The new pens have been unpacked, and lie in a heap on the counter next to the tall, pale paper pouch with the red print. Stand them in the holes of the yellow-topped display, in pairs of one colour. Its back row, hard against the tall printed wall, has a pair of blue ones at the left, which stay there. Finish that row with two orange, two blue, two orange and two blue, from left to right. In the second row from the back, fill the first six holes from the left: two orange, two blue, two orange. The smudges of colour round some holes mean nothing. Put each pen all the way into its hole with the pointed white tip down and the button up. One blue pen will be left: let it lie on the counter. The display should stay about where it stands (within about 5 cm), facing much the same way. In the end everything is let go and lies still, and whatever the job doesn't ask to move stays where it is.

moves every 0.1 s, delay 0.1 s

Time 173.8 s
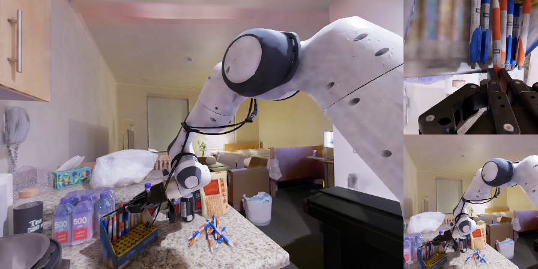C500 R424567386407533482521507402009e537468323

R500506499
R500506499
R500506499
R500506499
R499505500
R499504500
R499503500
hold
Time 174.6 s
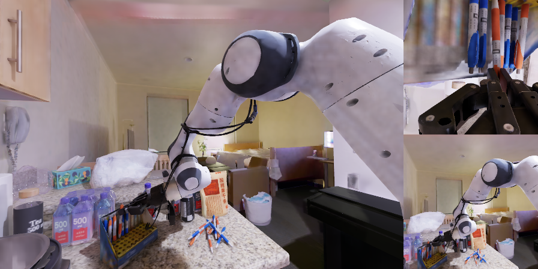C500 R424568386407533482521506402009e536469324

hold
hold
hold
hold
hold
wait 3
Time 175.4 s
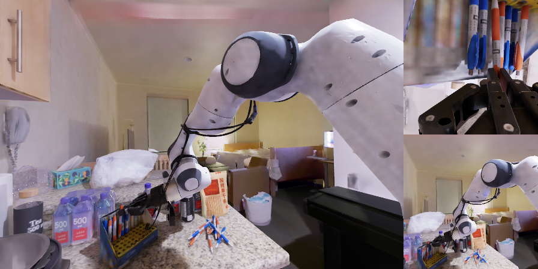C500 R424569386407533482521507403009e536469324

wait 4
R500503501
R499505501
R499507502
R498509501
R498508501
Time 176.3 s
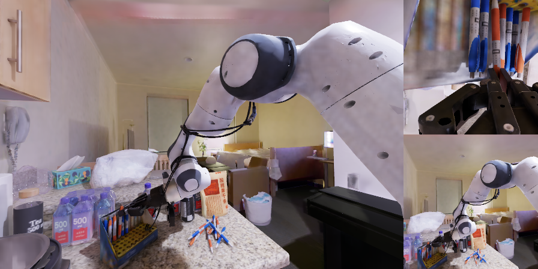C500 R424570386407533482521507403009e536470324

R498507501
R498504501
R499502501
hold
hold
